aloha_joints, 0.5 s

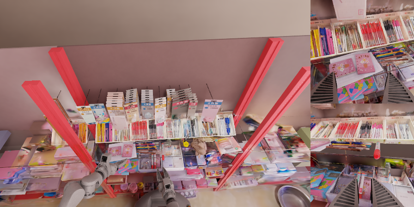R joints -100 -20 -41 -132 5 -23 -35, 430 12 216, 93 18 -33, 19 -98 0, 30. L joints 107 63 -55 -140 -110 64 32, 460 301 377, 72 -20 -67, -27 -96 0, 118. Camera -50 49 1421, 69 -2 -72, -5 -100 -2
[1.874, 1.100, -0.957, -2.450, -1.914, 1.125, 0.557, 0.98, -1.746, -0.350, -0.715, -2.307, 0.085, -0.402, -0.617, 0.25]

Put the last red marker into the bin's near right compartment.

[1.874, 1.100, -0.957, -2.450, -1.914, 1.125, 0.557, 0.99, -1.561, -0.019, -0.677, -2.662, 0.151, -1.214, -0.703, 0.27]
